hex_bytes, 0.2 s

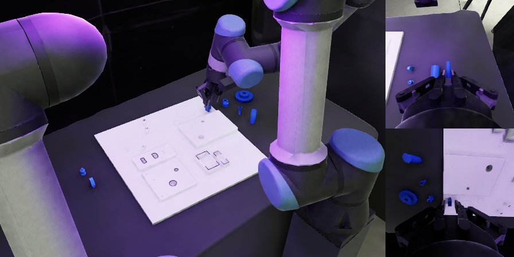R 57 771 1038, -14 97 20, -82 0 -58, 27. L -425 738 683, 26 88 -41, -85 0 -53, 13. Camera 835, 0 65 76, 100 0 0

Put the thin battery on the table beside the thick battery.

800800800800800800AEB7E77FD82E800800800FFF
